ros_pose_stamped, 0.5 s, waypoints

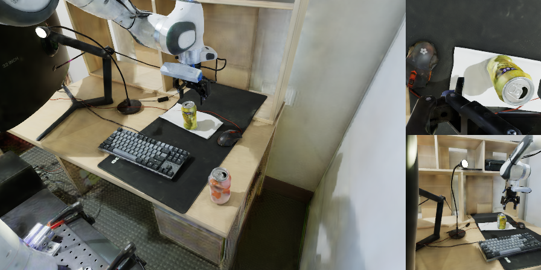R 685 10 172, 2 3 -100, -12 99 3, 88. Camera 83 -451 629, 64 44 -64, 56 -83 -1
pose: {position: {x: 0.6849, y: 0.0103, z: 0.1717}, orientation: {x: -0.058, y: 0.998, z: 0.014, w: 0.012}}
gripper: {position: 0.0884}

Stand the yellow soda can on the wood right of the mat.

pose: {position: {x: 0.7262, y: 0.0495, z: 0.1538}, orientation: {x: -0.050, y: 0.999, z: 0.000, w: -0.001}}
